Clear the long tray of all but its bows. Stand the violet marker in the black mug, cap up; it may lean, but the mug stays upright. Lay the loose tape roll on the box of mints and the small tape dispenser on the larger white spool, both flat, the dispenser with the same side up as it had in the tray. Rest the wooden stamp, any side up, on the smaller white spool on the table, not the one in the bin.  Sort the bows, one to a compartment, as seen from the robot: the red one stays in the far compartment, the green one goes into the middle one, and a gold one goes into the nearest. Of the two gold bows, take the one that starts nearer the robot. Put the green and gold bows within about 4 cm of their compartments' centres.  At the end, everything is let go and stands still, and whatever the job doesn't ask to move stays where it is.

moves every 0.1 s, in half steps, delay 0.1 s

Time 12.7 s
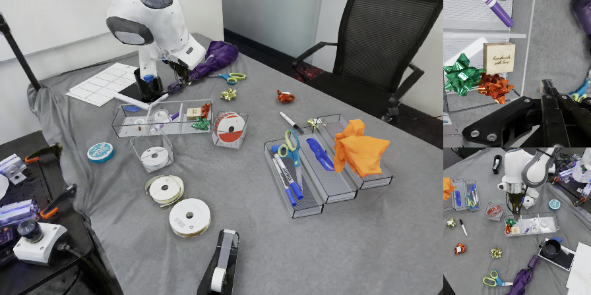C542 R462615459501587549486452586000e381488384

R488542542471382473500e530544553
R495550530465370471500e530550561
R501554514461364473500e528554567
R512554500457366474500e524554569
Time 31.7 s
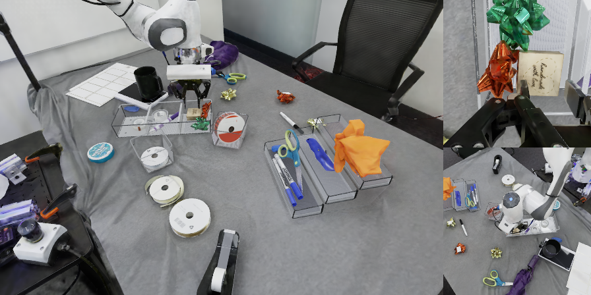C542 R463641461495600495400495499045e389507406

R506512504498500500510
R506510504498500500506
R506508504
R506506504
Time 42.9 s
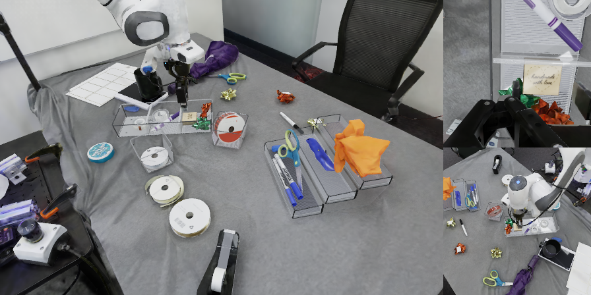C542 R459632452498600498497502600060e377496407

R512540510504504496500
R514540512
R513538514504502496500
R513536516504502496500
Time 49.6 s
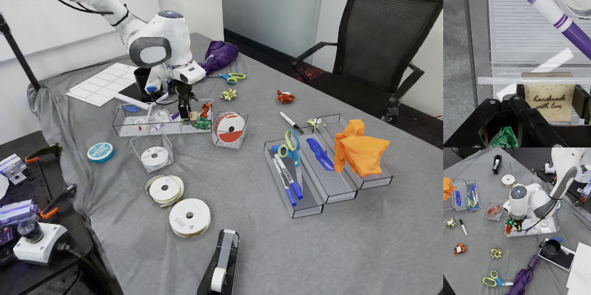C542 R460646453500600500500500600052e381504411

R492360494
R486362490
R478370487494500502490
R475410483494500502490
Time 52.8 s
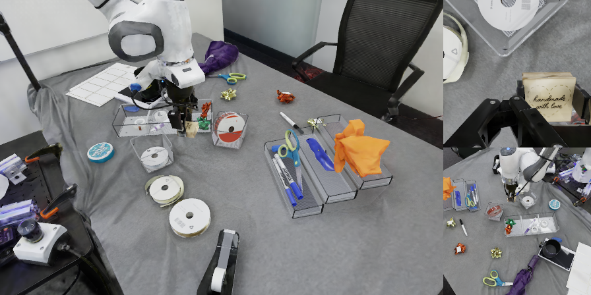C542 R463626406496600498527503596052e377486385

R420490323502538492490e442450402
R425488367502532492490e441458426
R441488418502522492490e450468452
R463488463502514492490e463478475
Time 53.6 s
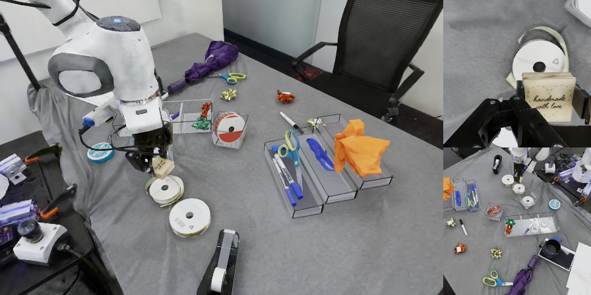C542 R450626374497600500547502588052e370478369

R502494498500502494490
R500494498
R500494498
R500496498
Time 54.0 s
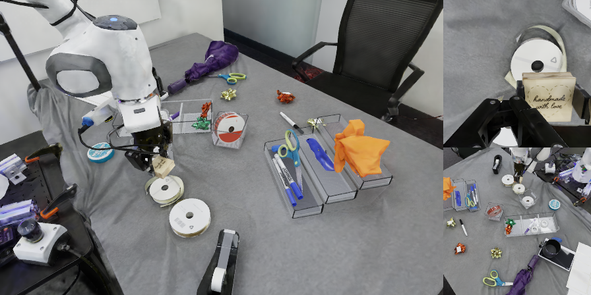C542 R450626374499600500548500588052e369478368

hold
hold
hold
hold
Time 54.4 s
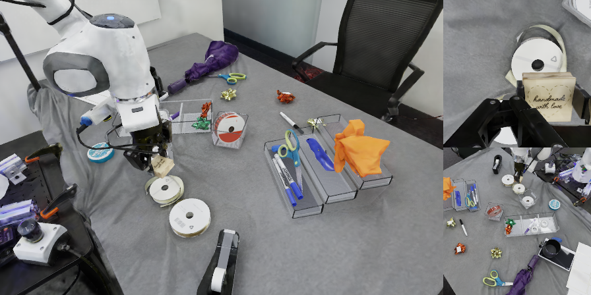C542 R450625374500600500548500588052e369478368

R502520502
R504538504
R506558504
R508574506
R506580506
R506578504
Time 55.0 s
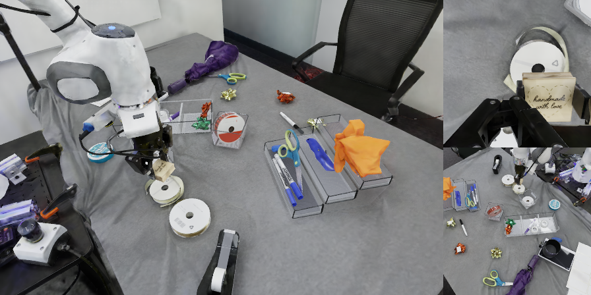C542 R450631375501600500548500588052e372479369

R508566504
R510556504
R514542503
R516534503
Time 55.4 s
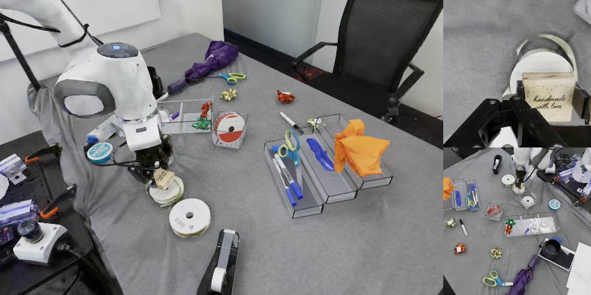C542 R448639375500600500547500588052e378483370

R516528501
R514526501
R514524501
R514522503
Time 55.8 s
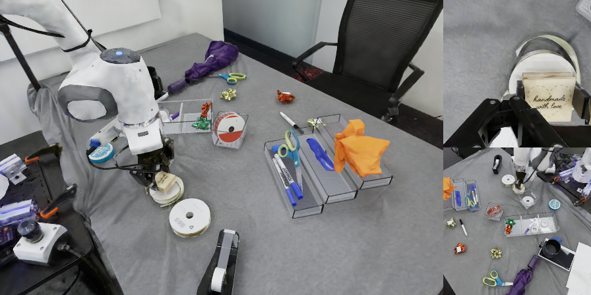C542 R449641375500600499547500588052e380484370

R510518502502502502518
R506514500502502502518
R506512500502502502517
R506512500502502502508
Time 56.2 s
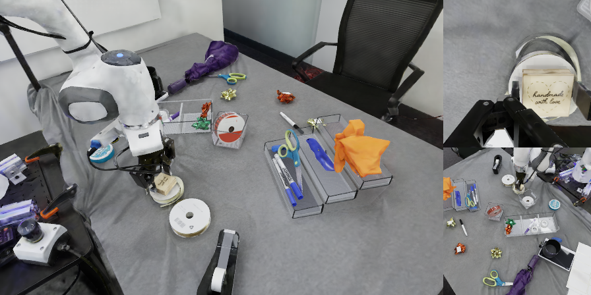C542 R449642375500600500547500588066e381485370

R506498500
R506484502
R506456502
R504428502
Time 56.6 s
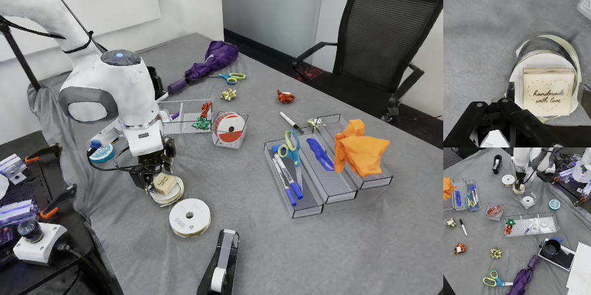C542 R449641375501600500548500588070e380484370

R498402502
R494384500
R488376500
R484374497
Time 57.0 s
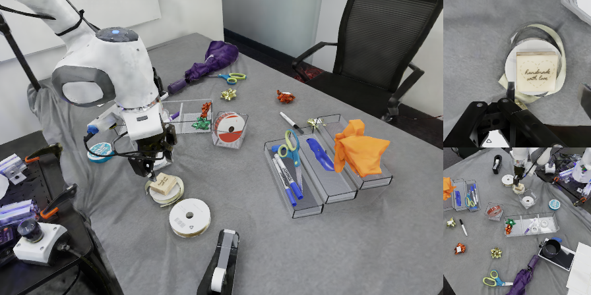C542 R451629376502600500548499588070e372479369

R480378497
R480382495
R482394495
R482404495
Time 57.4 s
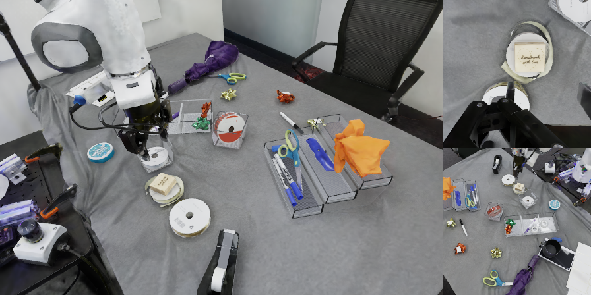C542 R451611376502600501548499588070e358474367

R486436495
R490464496
R492486496
R492498498500500506500
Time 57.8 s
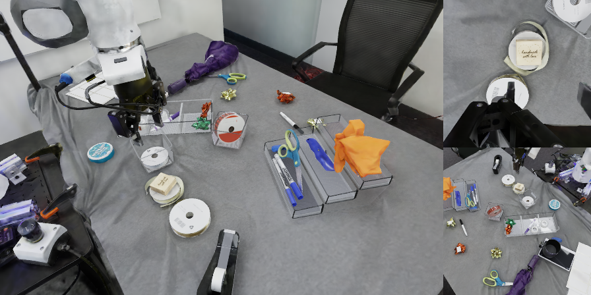C542 R450601376502600501548498588070e350471366

R494502498500500506500
hold
hold
R504498504
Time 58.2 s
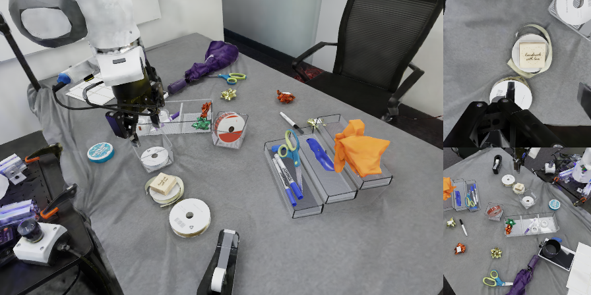C542 R449602375500600500549500587070e349471366

R504498504
R504500504
R504502502
hold
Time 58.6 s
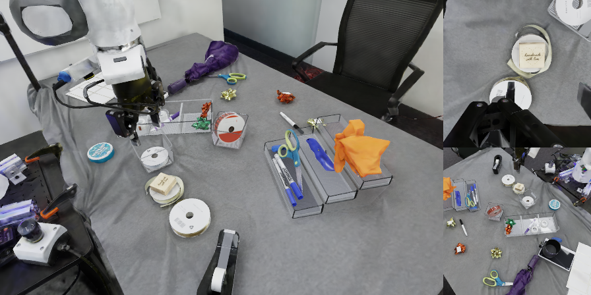C542 R449601375500600500548500588070e349471366

hold
hold
hold
R501508520500494500500e508502504
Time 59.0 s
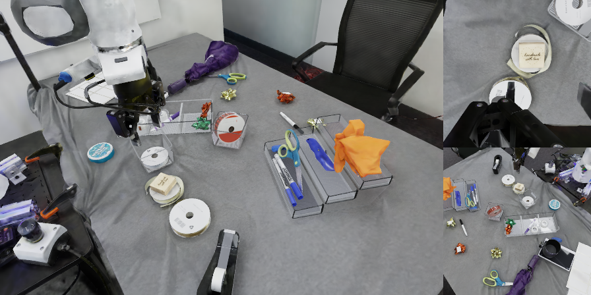C542 R449601375500600500548500588070e350471366

R497526570498476500500e521506515
R489554642498448500500e541512531
R468584715498422498500e562520554
R440612770500402498500e573528581
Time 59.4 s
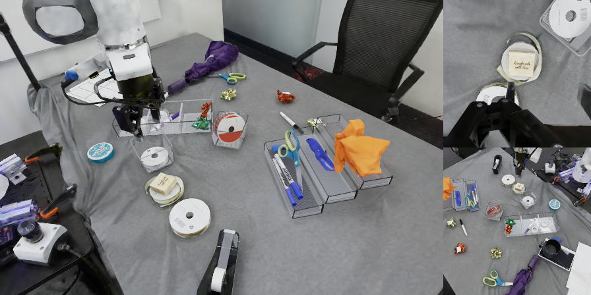C542 R448605386498600499536501593070e353472369

R451590704502424498500e558524566
R424598709502418498500e553530582
R400600707504410496500e543536594
R374604712504404496500e532540603
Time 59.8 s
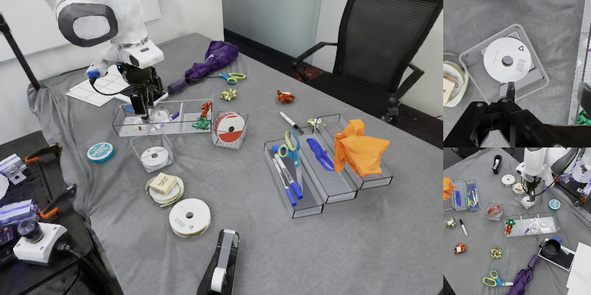C542 R436619421498600498493502600070e360476379

R367598689504414496500e522540601
R395574634504436496500e513532577
R447544572504462496500e508520544
R491518526506480496500
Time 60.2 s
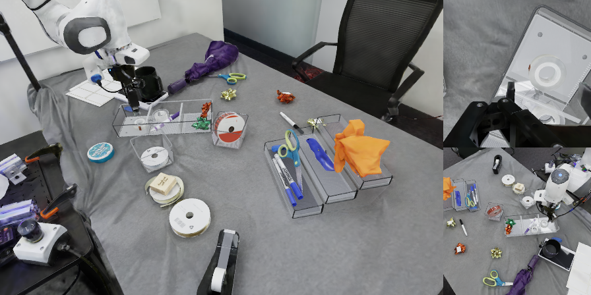C542 R415632448498600497455501589070e363481393

R516502505506490496500
R518496499506496496500
R514494501506498496500
R508496500506498498500
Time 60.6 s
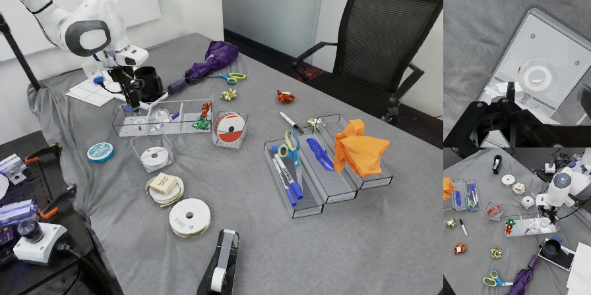C542 R415634450499600498450501587070e364482395

R506498500
hold
R494500500
R490500502
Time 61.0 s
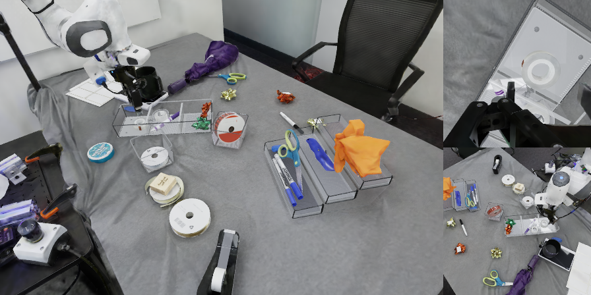C542 R417634450500600499449500586070e365482395

R490500502
R494498500
hold
R500496498
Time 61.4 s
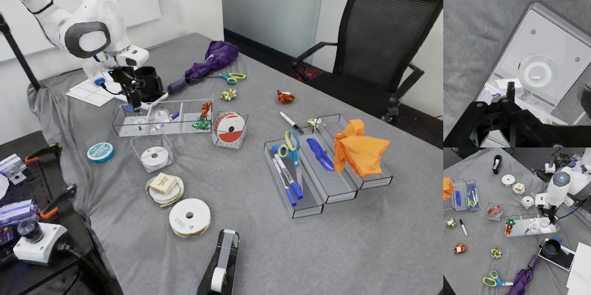C542 R416634450499600500449500586070e365482395

R500496498
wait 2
R504512500500500498492
R506528502500500498492
R508544502498500500495
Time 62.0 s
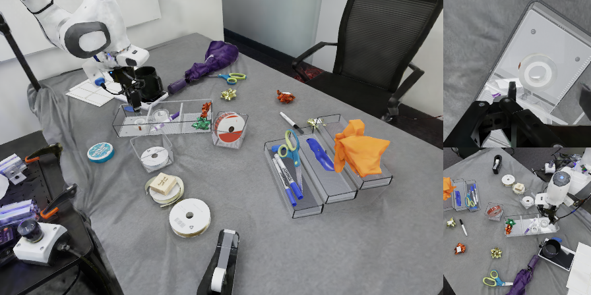C542 R416634450499600500449499586064e365482395

R508558502
R510552502
R512552504
R516548507
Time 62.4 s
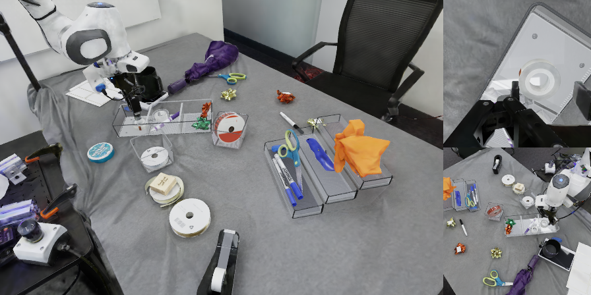C542 R415639449499600500449499586062e367484397

R516542507
R516540507
R516538507
R516534507
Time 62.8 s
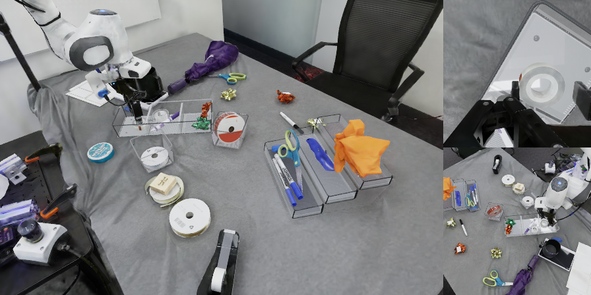C542 R415643449499600500449499586062e369486399

R514532507
R514532507
R512528504
R512524502
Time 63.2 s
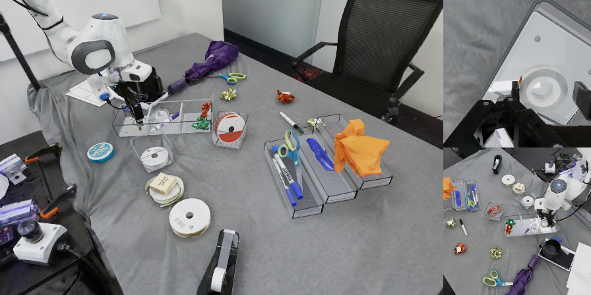C542 R415646450499600500450499586062e371488400

R510518500
R510516500
R510514500
R510514500
R508514500
R508514500
R508512502
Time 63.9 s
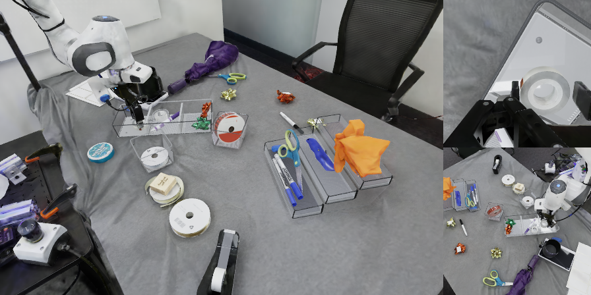C542 R415647449499600500450499586062e372489401

R508510504
R506506506
R502502506
R498500504
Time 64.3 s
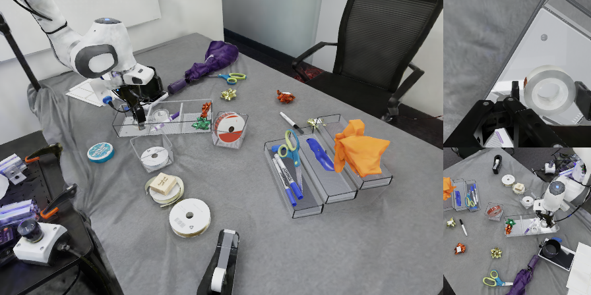C542 R417648449499600500449500586062e373490402

R496498502
R498498500
hold
hold
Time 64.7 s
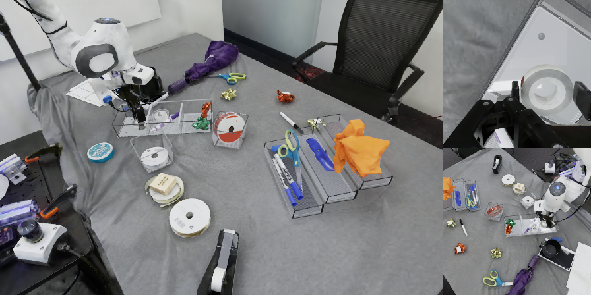C542 R416649450499600499449500586062e373490403

hold
hold
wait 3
R498498498500500500480
R498498498500500500480
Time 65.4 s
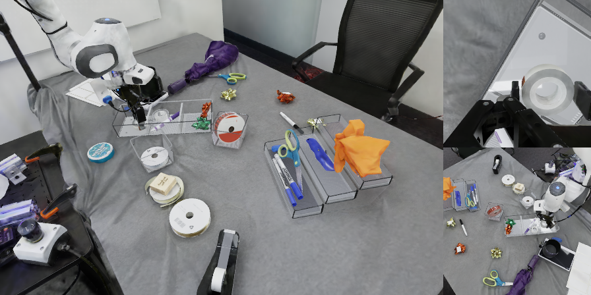C542 R416649450499600499449500586060e373490403

R498498498500500500484
R498498498500500500489
R498498498500500500489
R498498498500500500489
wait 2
R494498498
R490496498
R484494499
R480492499
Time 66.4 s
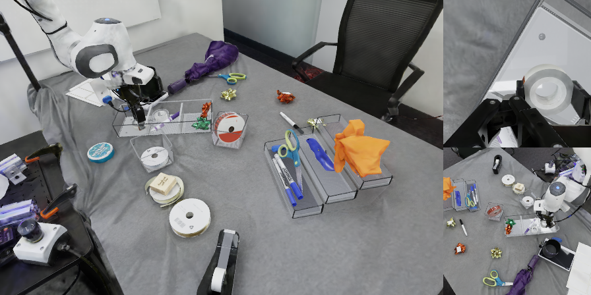C542 R416649449499600499449500586052e372490402

R476490501
R476490501
R478484501
R480480501
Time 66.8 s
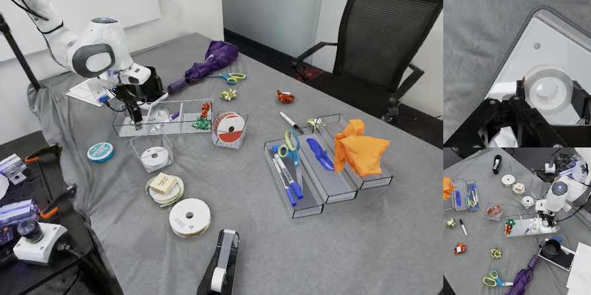C542 R413648449499600499449501586052e371489402

R484460501
R488444502
R490416502
R488394498
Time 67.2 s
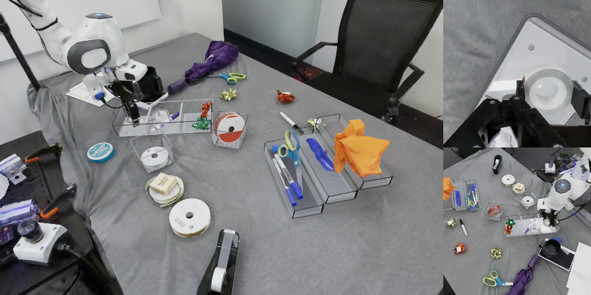C542 R412644450500600500449500586052e368486400

R477388479
R465392461
R450426434498500506490
R441458416496500510490
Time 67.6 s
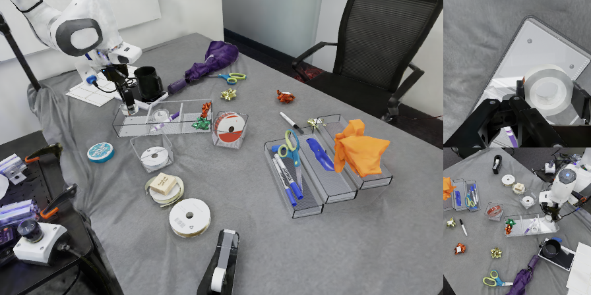C542 R411630448501600500449501586052e360479392

R449482420496500510490
R451494416498498510490
R453498416498498510490
R461496429498498510490
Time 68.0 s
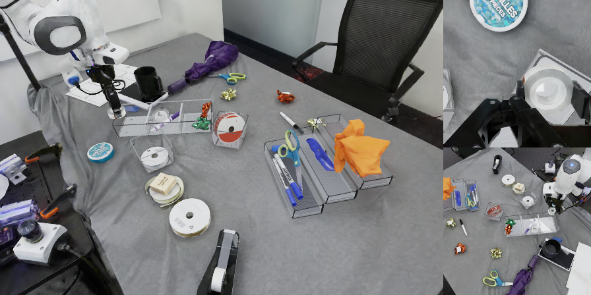C542 R404628437498600497450501587052e354475384

R463494429500498508490
R466494433500498508490
R468494437500498508490
R472494443500498506490
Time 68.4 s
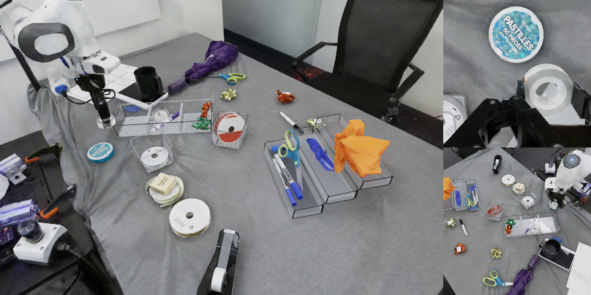C542 R398629427495600495450501587052e350473380

R478492453500498506490
R481492461
R487492468
R491492474
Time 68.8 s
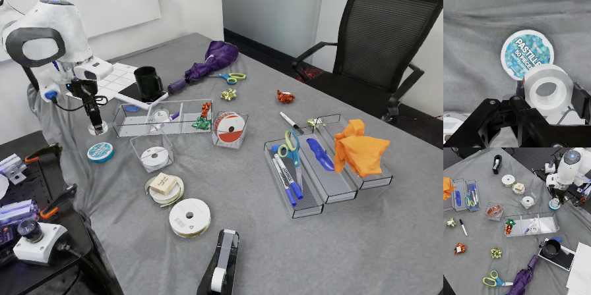C542 R395629420493600494451502587052e348472377

R495492478
R495492480502496504490
R497492478
R497494478
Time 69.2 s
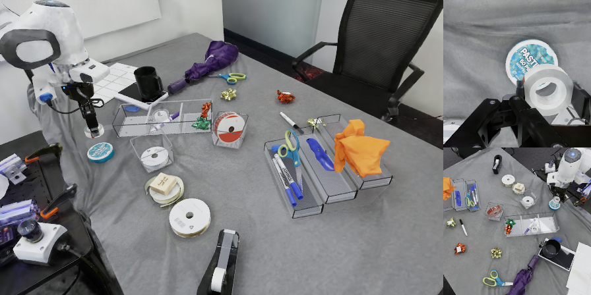C542 R393629418492600494450502587052e346471375

R499494484
R500492488
R502492494
R504492496
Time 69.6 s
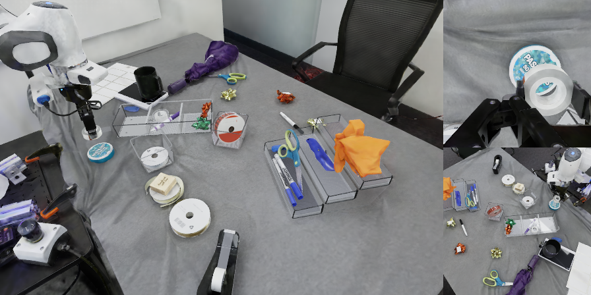C542 R392629416492599493450502587052e346471374

R504492496
R504494496
R504494496
R502496496
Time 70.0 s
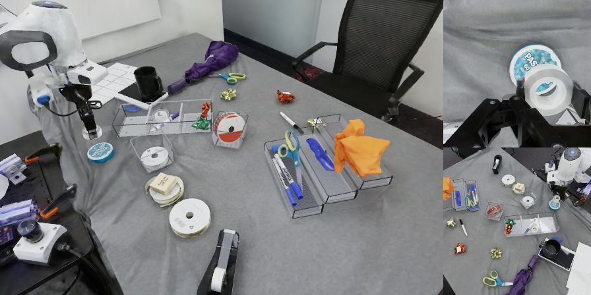C542 R392629415492599494450501586052e345471374

hold
hold
hold
hold
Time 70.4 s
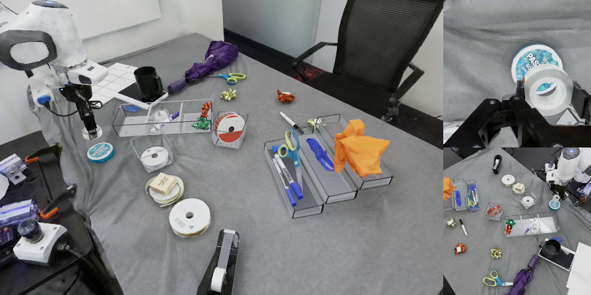C542 R393628415491599495449500586052e345471373

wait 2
R500522504502500496490
R502544502506500490490
R504562502506502488490
R502578498506502488490
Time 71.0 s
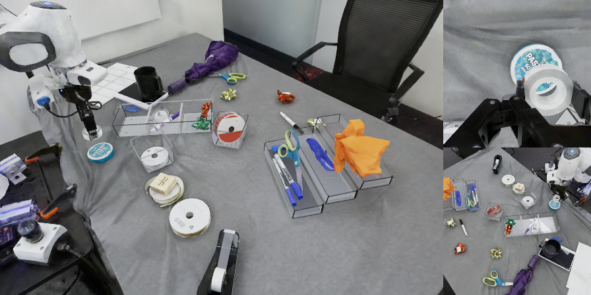C542 R393629415493600496449500586052e346471374

R502576498504500492490
R502572500502500494490
R504556502
R508544504
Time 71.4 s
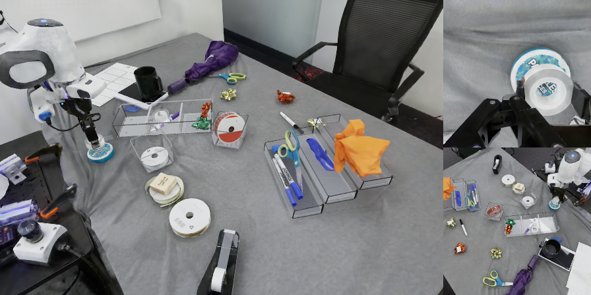C542 R392638414496600498449500586052e353474381

R510534508
R512526510
R512522510
R512520508
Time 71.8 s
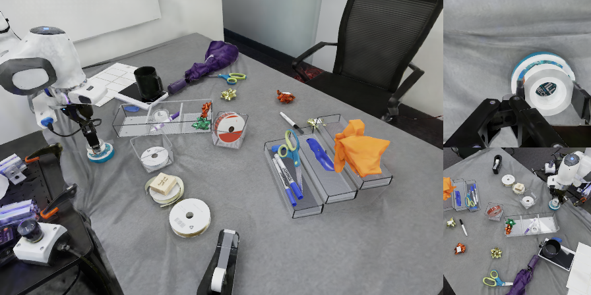C542 R391641414496600497449500586052e357476384

R510518506502500496514
R508514504502500496513
R508514504502500498513
R508512504
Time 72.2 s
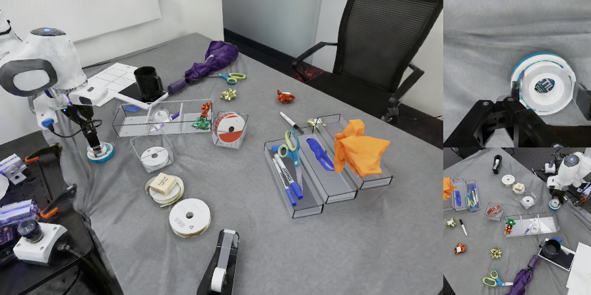C542 R391642414496600497449500586064e358476385

R508502504
R508492504
R508472506
R508452504
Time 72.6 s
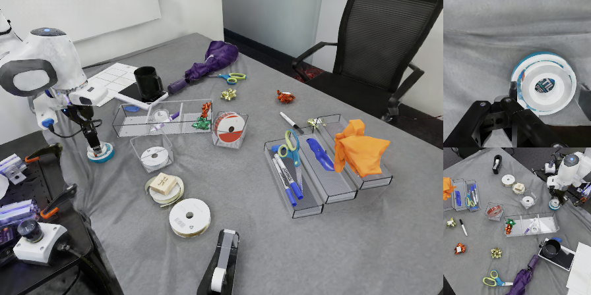C542 R391642414496600498449500586066e357476384

R506436504
R504428502
R502444498
R498464494
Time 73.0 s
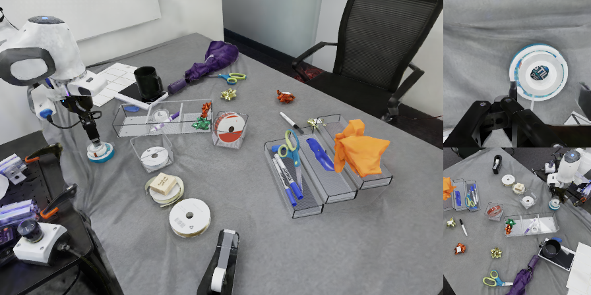C542 R393634415496600498449499586066e351473379

R496482492
R496494492
R498500492
R500502494
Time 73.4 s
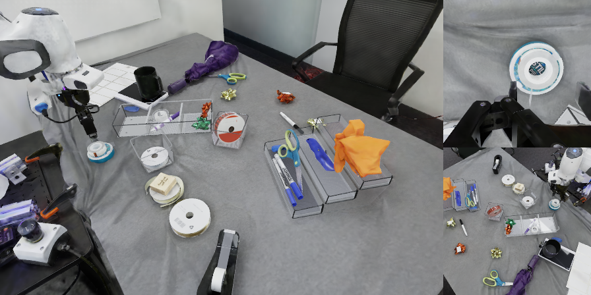C542 R392631415497600499449499586066e346471375

R500502496
hold
hold
R498500504
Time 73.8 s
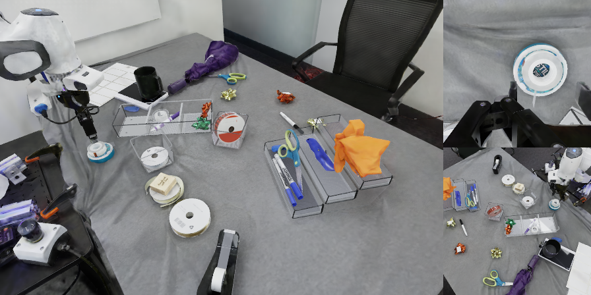C542 R393631414497600498449500586066e346471375

R498500504
hold
hold
hold
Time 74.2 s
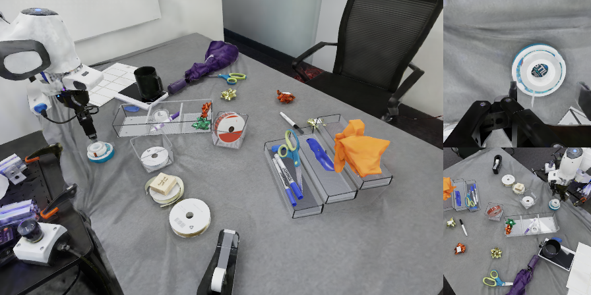C542 R392631414497600498449500586066e346471375

R510498508502500498500e504502504
R533496529504494496500e517504515
R570492559506488494500e535512531
R613492592508478492500e560520550
R648496619508470492500e585532573
